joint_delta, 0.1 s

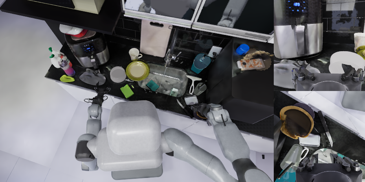R joints -11 -51 -46 132 -94 31 13, 260 -463 183, 48 3 -88, -18 98 -7, 35. L joints 75 -77 -31 -116 -9 28 4, 532 216 105, 95 -13 -27, -13 -99 0, 89. Camera -40 -47 1248, 38 -1 -92, -6 -100 -2

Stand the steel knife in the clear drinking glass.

R356599625457451553530501
